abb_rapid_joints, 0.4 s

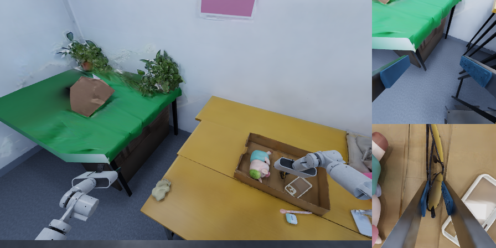R joints -50 57 43 -37 45 43 27, 557 -574 36, 36 -17 -92, -40 -91 1, 22. L joints -81 -91 104 -96 20 41 -23, 525 419 119, 75 2 -66, 3 -100 0, 94. Torso joints 377. Base. Camera 60 0 896, 73 0 -68, 0 -100 0
T_ROB_R: MoveAbsJ [-49.9,57.0,43.1,-37.4,44.6,43.4,27.1], vmax, fine, tool0;
T_ROB_R: g_MoveTo 21.5;
T_ROB_L: MoveAbsJ [-81.4,-90.9,103.8,-95.9,20.1,41.3,-23.4], vmax, fine, tool0;
T_ROB_L: g_MoveTo 94.0;
Set_torso [377.4];
Set_base [0.0,0.0,0.0];

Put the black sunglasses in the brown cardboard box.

T_ROB_R: MoveAbsJ [-50.0,58.1,43.8,-35.0,44.8,42.0,25.5], vmax, fine, tool0;
T_ROB_R: g_MoveTo 0.0;
